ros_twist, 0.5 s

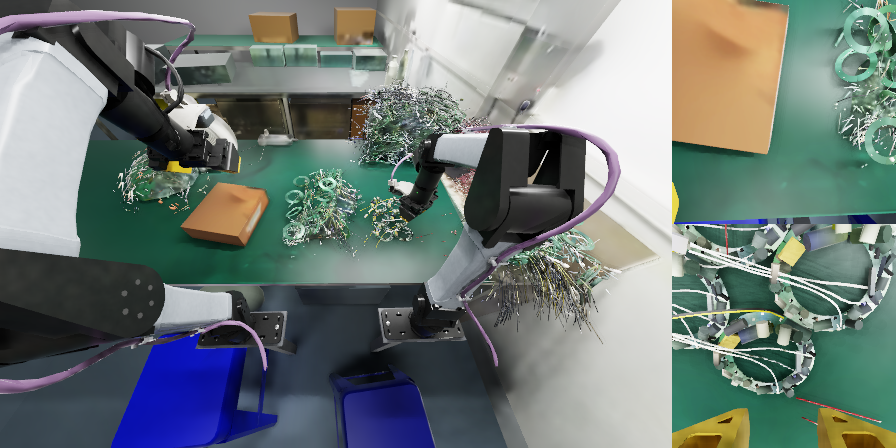R 303 -261 74, -4 1 -100, 57 -82 -3, 25. L 271 264 297, 44 -3 -90, -4 -100 1, 93. Camera -85 -1 552, 61 -2 -80, -3 -100 1

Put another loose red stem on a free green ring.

right_twist: {linear: {x: -0.092, y: -0.114, z: -0.008}, angular: {x: 0.02, y: 0.00, z: 0.46}}
right_gripper: {position: 0.026}
left_twist: {linear: {x: 0.000, y: 0.000, z: 0.000}, angular: {x: 0.00, y: 0.00, z: 0.00}}
left_gripper: {position: 0.093}
